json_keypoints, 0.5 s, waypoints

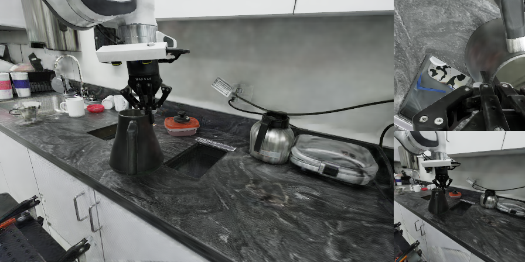R 405 -146 185, 4 -10 -99, -49 86 -11, 5. Camera 46 -507 348, 80 48 -36, 53 -84 7
{"arm": {"points": [400.4, -133.6, 303.8, 411.1, -156.9, 185.9, 398.6, -135.2, 183.2]}}

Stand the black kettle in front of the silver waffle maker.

{"arm": {"points": [449.1, -341.0, 311.4, 458.9, -363.9, 193.6, 450.3, -345.9, 191.1]}}
